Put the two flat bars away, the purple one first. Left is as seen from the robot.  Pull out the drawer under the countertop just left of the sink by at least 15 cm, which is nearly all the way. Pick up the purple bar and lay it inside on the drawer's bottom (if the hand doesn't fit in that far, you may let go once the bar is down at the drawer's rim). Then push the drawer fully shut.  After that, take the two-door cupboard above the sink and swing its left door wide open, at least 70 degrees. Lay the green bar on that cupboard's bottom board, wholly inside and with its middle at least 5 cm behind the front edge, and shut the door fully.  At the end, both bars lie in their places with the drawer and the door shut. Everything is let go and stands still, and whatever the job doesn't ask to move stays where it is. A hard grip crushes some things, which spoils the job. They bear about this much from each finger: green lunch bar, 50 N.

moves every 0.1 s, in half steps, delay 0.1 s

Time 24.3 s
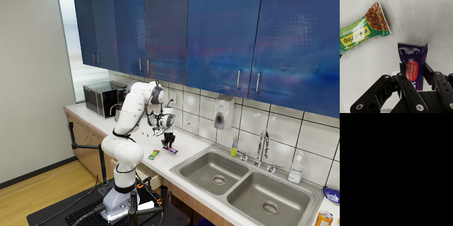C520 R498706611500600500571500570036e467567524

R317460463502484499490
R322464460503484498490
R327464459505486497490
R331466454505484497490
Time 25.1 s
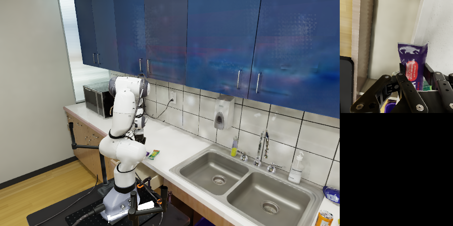C520 R439704597500600498556502583036e447557516

R403534474504488500490
R433542489504492500490
R452548501
R472540512
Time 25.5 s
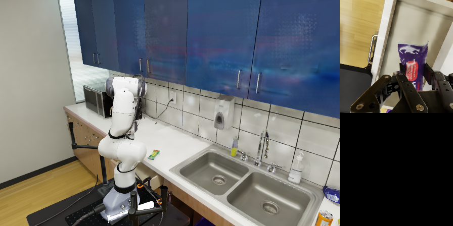C520 R424710589500600498549501587036e443558518

R486530520
R494512525
R497498530
R498490532
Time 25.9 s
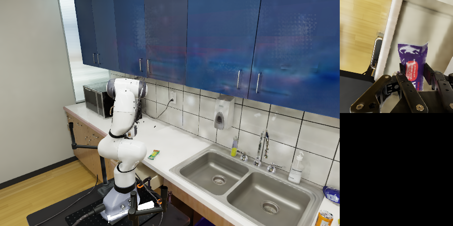C520 R422717587500600498549502587036e443560522

R496486533
R496486533
R496486533
R498488527
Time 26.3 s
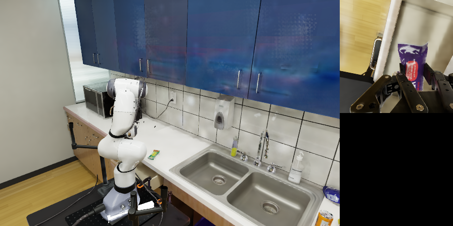C520 R422717589500600499549501587036e443561523

R500492519
R501496509
hold
R502502496
